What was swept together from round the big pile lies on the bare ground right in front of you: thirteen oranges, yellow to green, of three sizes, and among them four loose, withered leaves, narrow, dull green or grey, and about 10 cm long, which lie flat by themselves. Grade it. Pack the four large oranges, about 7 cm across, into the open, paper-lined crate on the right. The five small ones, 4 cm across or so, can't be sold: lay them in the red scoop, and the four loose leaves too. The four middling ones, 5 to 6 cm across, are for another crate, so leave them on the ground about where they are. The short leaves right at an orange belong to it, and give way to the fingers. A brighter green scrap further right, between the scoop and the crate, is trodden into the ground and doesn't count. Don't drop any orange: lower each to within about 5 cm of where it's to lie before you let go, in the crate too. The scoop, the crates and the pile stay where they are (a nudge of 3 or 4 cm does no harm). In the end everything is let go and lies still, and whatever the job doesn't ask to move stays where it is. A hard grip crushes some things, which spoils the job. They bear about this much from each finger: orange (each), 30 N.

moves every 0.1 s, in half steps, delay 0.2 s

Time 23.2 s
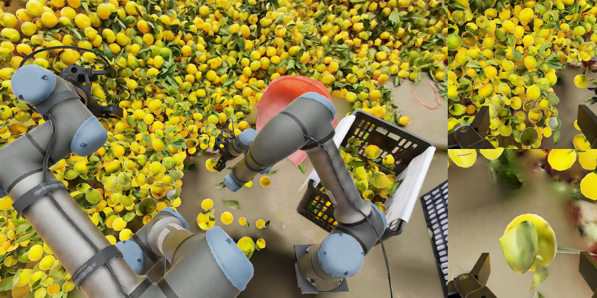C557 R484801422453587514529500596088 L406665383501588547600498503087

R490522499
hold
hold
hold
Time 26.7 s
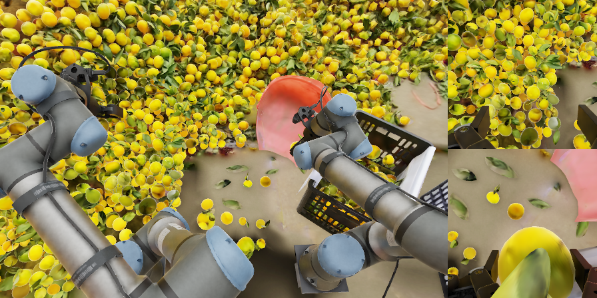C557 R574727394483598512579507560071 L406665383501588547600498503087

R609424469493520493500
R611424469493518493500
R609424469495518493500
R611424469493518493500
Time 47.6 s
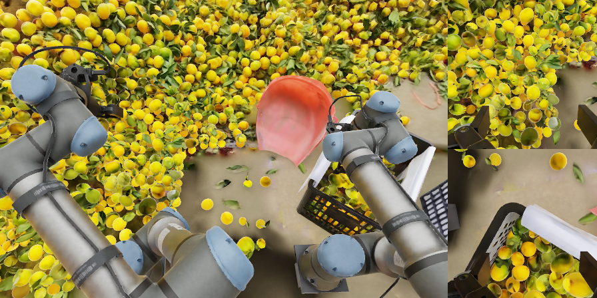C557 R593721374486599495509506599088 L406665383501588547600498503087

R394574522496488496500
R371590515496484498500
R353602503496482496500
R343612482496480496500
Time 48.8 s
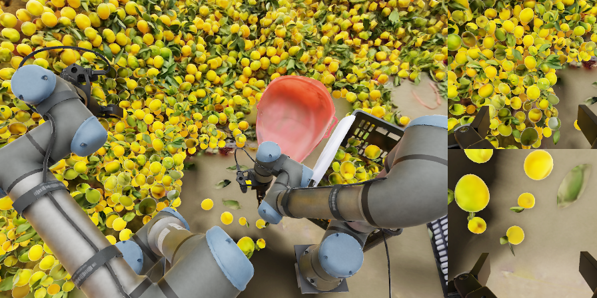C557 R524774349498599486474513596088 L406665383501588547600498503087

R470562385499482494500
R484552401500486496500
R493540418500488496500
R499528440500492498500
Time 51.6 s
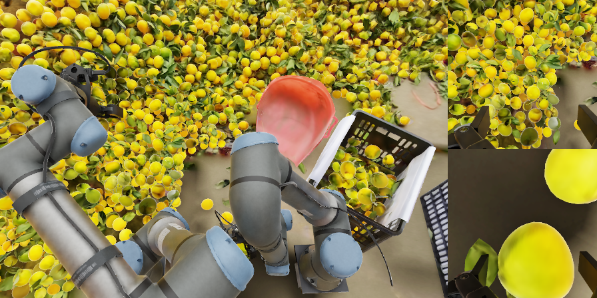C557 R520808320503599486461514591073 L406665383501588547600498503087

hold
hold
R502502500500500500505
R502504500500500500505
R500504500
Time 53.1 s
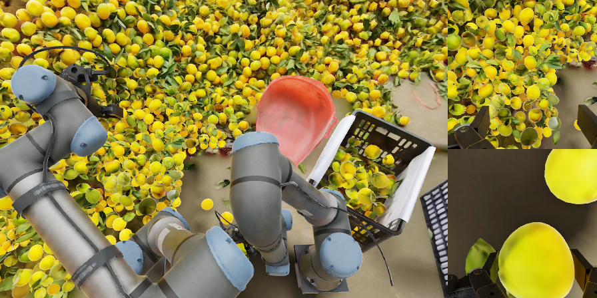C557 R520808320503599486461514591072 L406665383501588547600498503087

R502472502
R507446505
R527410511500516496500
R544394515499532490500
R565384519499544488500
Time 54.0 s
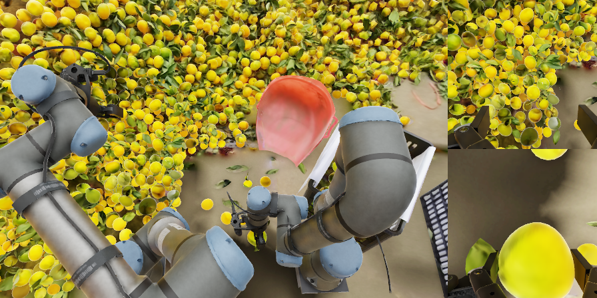C557 R534780324508598484490517598072 L406665383501588547600498503087

R593408523499544488500
R594412525497544488500
R598414525497546488500
R600416525499546488500
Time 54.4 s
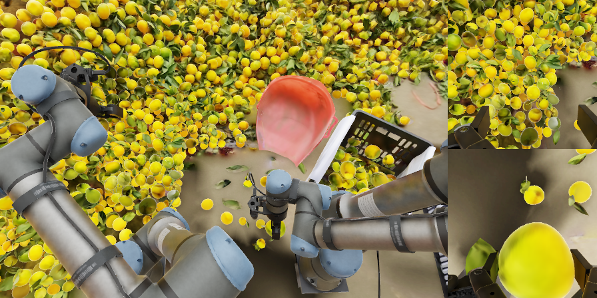C557 R551764328510597480519518597072 L406665383501588547600498503087

R601416524499544488500
R604418526499544488500
R604420526499544488500
R606424526498544486500
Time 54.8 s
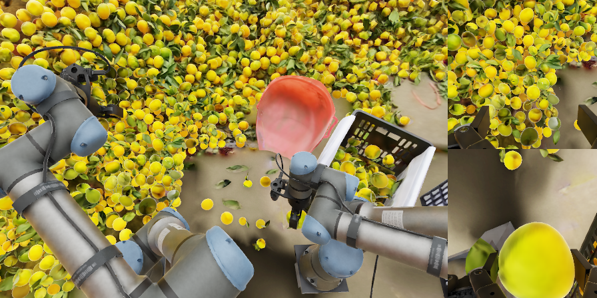C557 R571747333511596475550516585072 L406665383501588547600498503087

R606424526498544486500
R608426526499544488500
R608424526499544488500
R610426526499544488500
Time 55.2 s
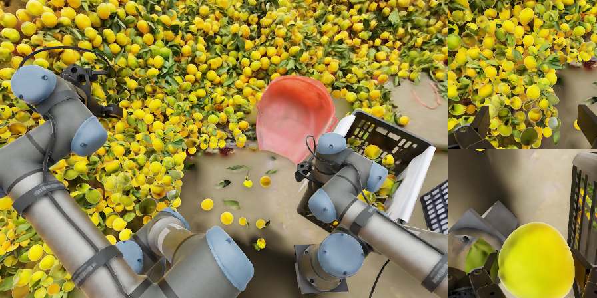C557 R590733338512595471572512568072 L406665383501588547600498503087

R610426526496544486500
R610428526496544486500
R610428526496544486500
R610430526499544488500
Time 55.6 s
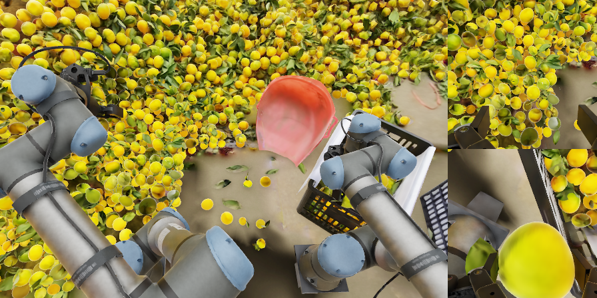C557 R610720343511594467589506545072 L406665383501588547600498503087

R610430526499544488500
R571454518499528492500
R531480508498512496500
hold
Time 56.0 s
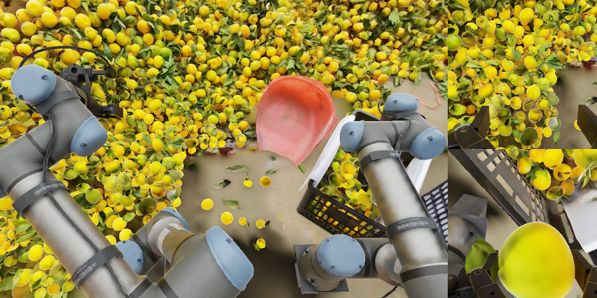C557 R626709347509593464597500524072 L406665383501588547600498503087

hold
hold
R502506504
R508526515
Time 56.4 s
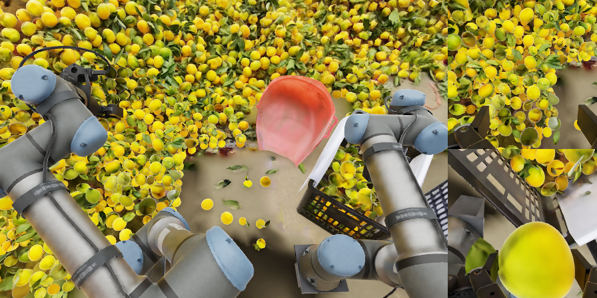C557 R626710347508593464597501524072 L406665383501588547600498503087

R516554532
R523586546
R532612551
R538634550500502500500
R543650541
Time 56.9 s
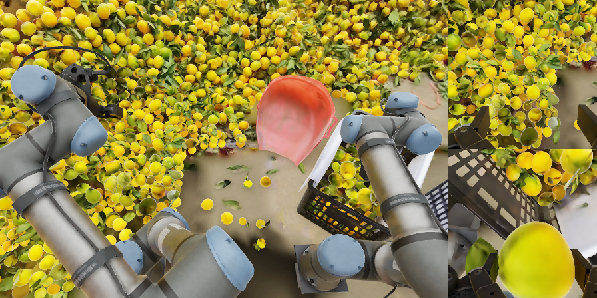C557 R630726355508593464597501524072 L406665383501588547600498503087

R546660529
R546666511
R543662493
R540652479500502498500
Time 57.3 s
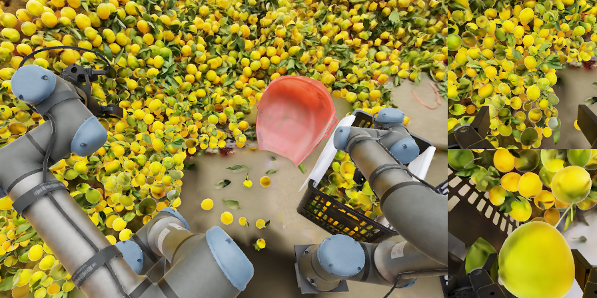C557 R637750361508593464597501523072 L406665383501588547600498503087

R535638468
R528618463
R521596459
R516570466
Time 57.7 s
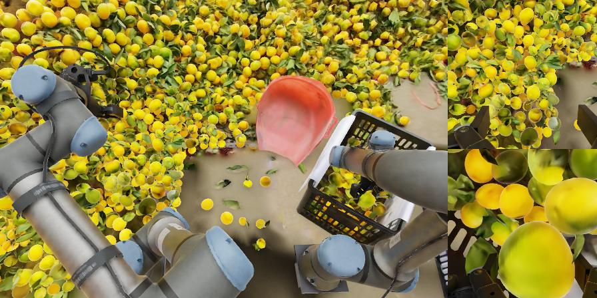C557 R644776356509593464597500523072 L406665383501588547600498503087

R511544477
R505520487
R501506494
hold
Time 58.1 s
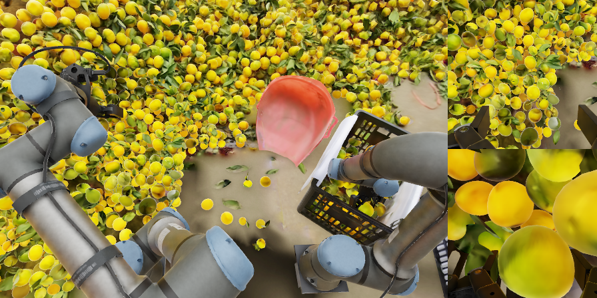C557 R646785352509593464597500523072 L406665383501588547600498503087

hold
hold
R500500498498500500508
R500500500498500500508
R497476510498500500507
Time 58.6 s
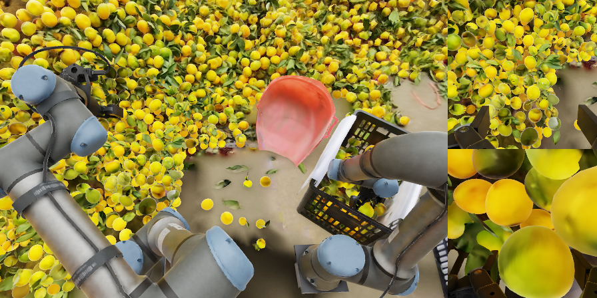C557 R646785352509593464597500523072 L406665383501588547600498503087

R496452521
R492410537
R489388546
R479372545
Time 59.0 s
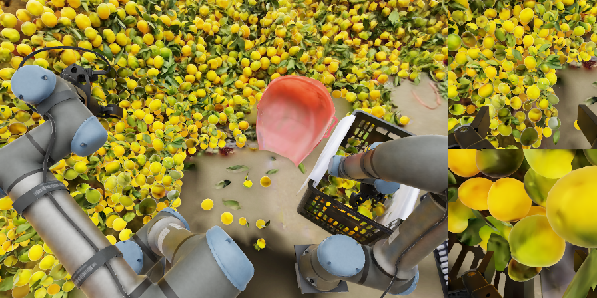C557 R645778354508592463597500523079 L406665383501588547600498503087

R472372533
R453378526504484504500
R439384527507470507500
R422396525509456511500
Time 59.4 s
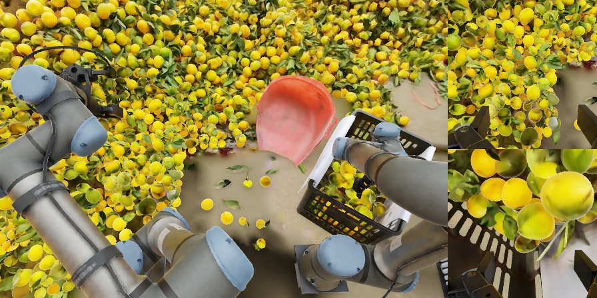C557 R641756361509593463597500524079 L406665383501588547600498503087

R416400524509456511500
R408408523509456511500
R402410523507456511500
R398416524507456511500
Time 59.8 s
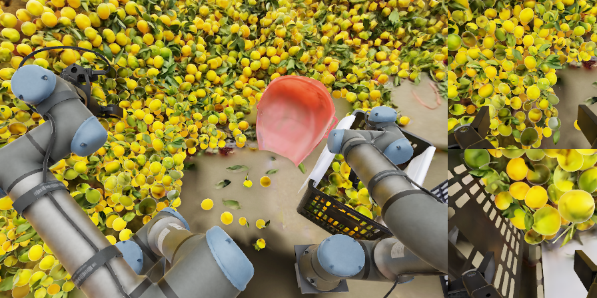C557 R624736365512595472585505553079 L406665383501588547600498503087

R396418522507456511500
R394422522509456511500
R392424523509456511500
R392426525509456511500
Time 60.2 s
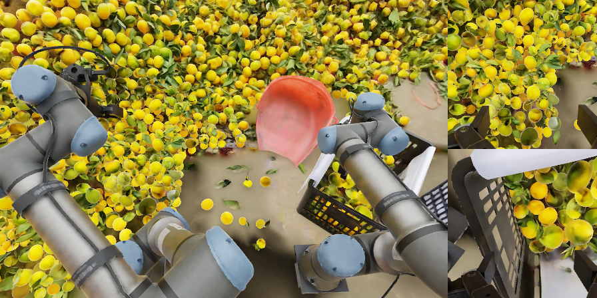C557 R606722369512597480567507574079 L406665383501588547600498503087

R390426527507456511500
R429452516505470507500
R468478506502486504500
hold
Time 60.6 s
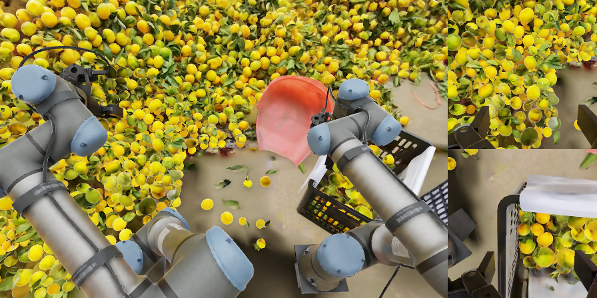C557 R590711373510599487548507588079 L406665383501588547600498503087

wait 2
R495504505
R482516520500498500500
R462536541502492502500
R443558561502488504500
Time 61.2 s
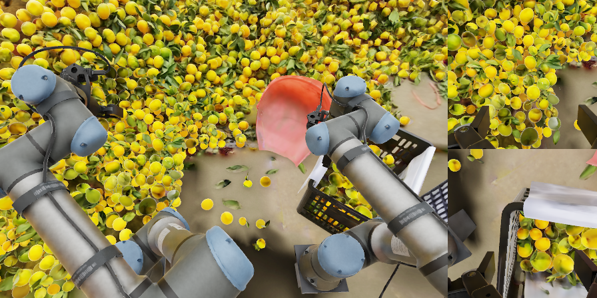C557 R589711374510599487547506588079 L406665383501588547600498503087

R424578573502482504500
R409596579502480504500
R394614579504476504500
R386628574505476505500
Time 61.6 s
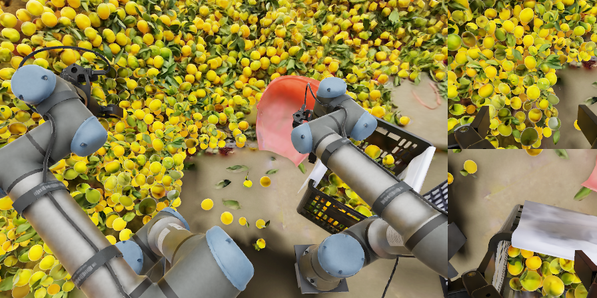C557 R577724387509599490539506592079 L406665383501588547600498503087

R379640564505474505500
R379646550503472508500
R381650534503472506500
R387650519503472506500
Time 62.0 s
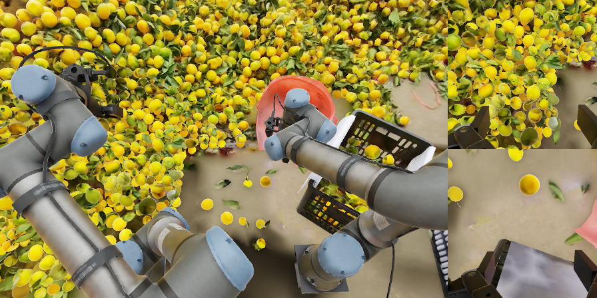C557 R553751400506600495521504598079 L406665383501588547600498503087

R396646506505474505500
R409638494505476505500
R422626485503478506500
R435608479502480504500
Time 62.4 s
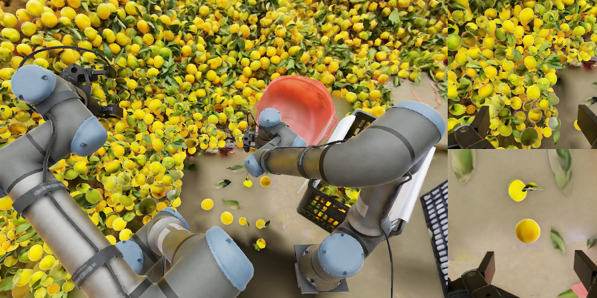C557 R537774401503600498507501600079 L406665383501588547600498503087

R449588478500482504500
R463566480502488504500
R480540486500492502500
R491518493
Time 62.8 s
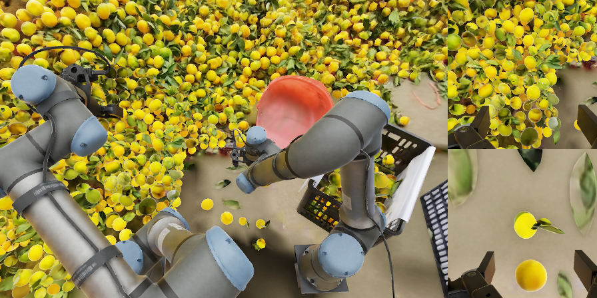C557 R526792398500600500496500600079 L406665383501588547600498503087

R498504498
hold
hold
hold
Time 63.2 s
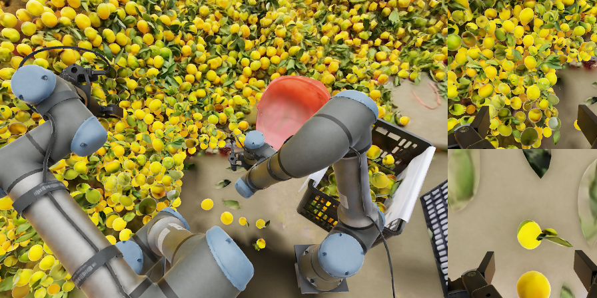C557 R526793397500600500495500600079 L406665383501588547600498503087

R496526500
R496576500
R498622498
R502616496
R502564498
R500518500
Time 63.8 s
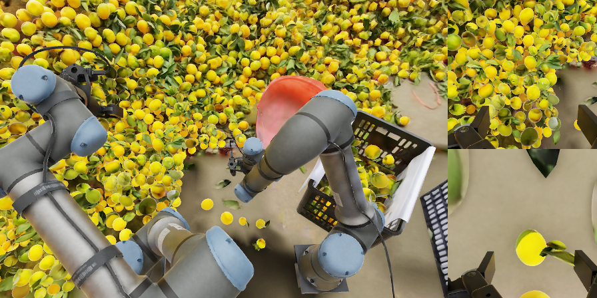C557 R526810397500600500495500600079 L406665383501588547600498503087

hold
hold
hold
R500496500500500500460
R500494500500500500460
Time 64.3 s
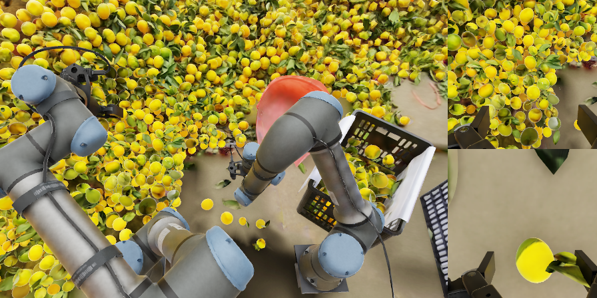C557 R526812397500600500495500600079 L406665383501588547600498503087

R500496500500500500460
R500498500500500500472
R500498500500500500487
hold
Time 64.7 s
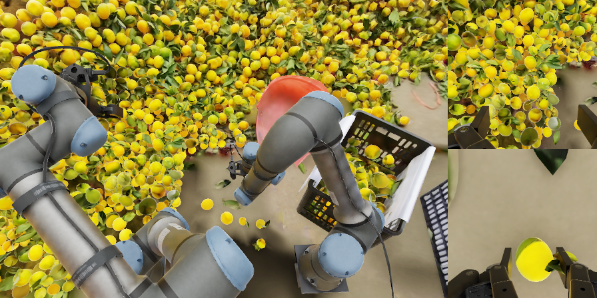C557 R525812397500600500495500600038 L406665383501588547600498503087

hold
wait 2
R505476505
R509452511
R530422537504516502500
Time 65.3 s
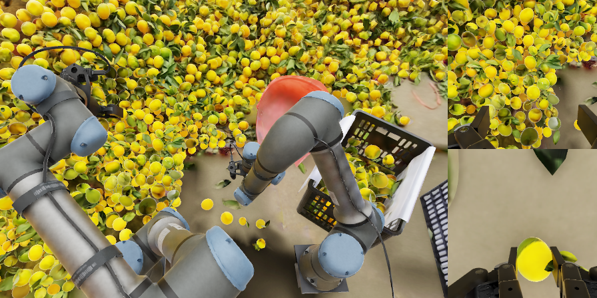C557 R526811397500600500495500600035 L406665383501588547600498503087

R547412557508534501500
R565412577510546501500
R568422583510546499500
R547454557506528499500
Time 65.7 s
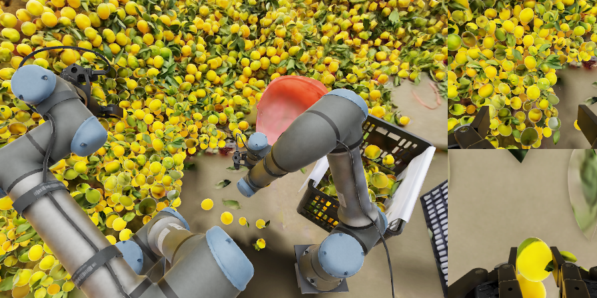C557 R533796405500600503511497599035 L406665383501588547600498503087

R521480528502514500500
hold
hold
hold
